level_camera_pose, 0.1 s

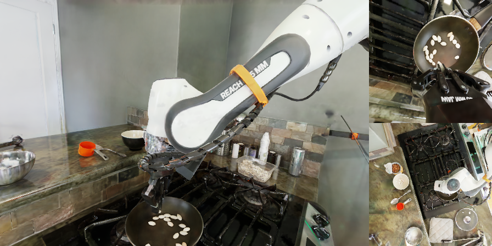R -52 330 432, -4 100 4, -34 2 -94, 12. Camera 444, 1 20 98, 100 -7 0
R487583358496600504466502406012

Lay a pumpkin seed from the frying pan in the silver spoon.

R476563367483598507466501406000
